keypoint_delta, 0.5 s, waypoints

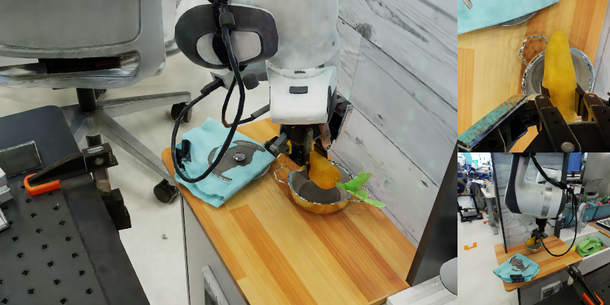R 119 568 635, 16 98 14, 80 -21 57, 24. Camera 633, 0 65 76, 100 0 0

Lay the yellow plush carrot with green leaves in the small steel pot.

R510517508522496509483506482
